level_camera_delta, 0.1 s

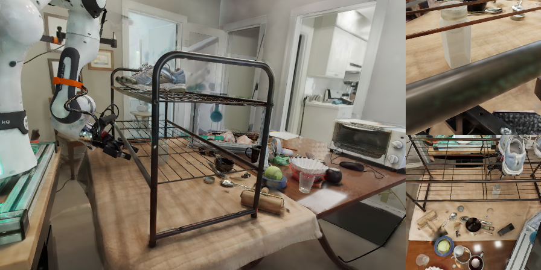R -263 303 860, 92 38 -1, -1 0 -100, 89. Camera 358, 1 23 97, 100 -7 0

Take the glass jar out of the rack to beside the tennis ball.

R527503516500485493499
